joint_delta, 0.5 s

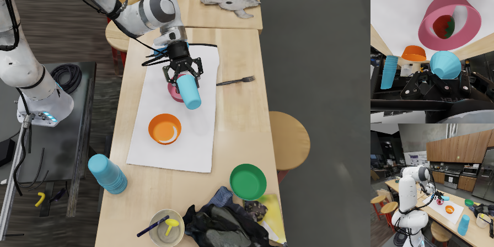R joints 29 14 -15 -129 -66 119 137, 543 -52 111, 20 -80 -57, 97 24 1, 71. Camera 493 -591 902, 3 45 -89, 100 -7 0

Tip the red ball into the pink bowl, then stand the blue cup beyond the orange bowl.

R400398476474763663200460
